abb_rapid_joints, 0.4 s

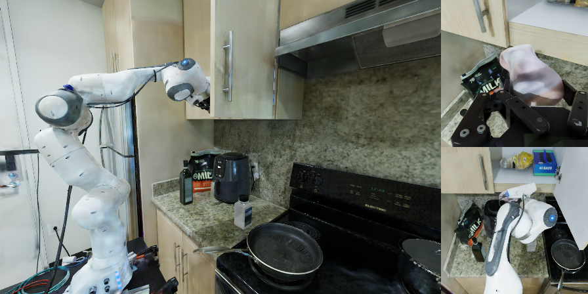R joints -31 -33 17 -116 58 124 122, 549 50 624, 77 43 -47, 47 -88 -3, 78. Camera -55 -735 576, 62 77 -15, 78 -63 1
MoveAbsJ [-31.1,-33.1,17.1,-115.7,57.8,124.5,122.2], vmax, fine, tool0;
g_MoveTo 78.5;

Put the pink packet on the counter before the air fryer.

MoveAbsJ [-27.6,-41.7,16.4,-131.1,64.8,131.4,114.0], vmax, fine, tool0;
g_MoveTo 39.3;
